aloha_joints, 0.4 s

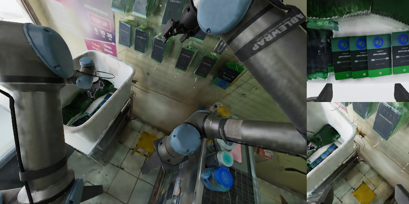R joints -72 -54 -110 -79 84 15, 370 -353 435, 48 3 -88, 2 -100 -2, 88. L joints -103 -137 -95 -39 89 303, 601 30 -115, 0 0 -100, 70 -71 0, 87. Camera -59 -40 663, 49 -36 -80, -37 -91 19
[-1.795, -2.393, -1.660, -0.685, 1.561, 5.282, 1.00, -1.251, -0.940, -1.922, -1.385, 1.468, 0.269, 1.00]

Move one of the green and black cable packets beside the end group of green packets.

[-1.812, -2.429, -1.589, -0.720, 1.561, 5.265, 1.00, -1.251, -0.940, -1.922, -1.385, 1.468, 0.269, 1.00]
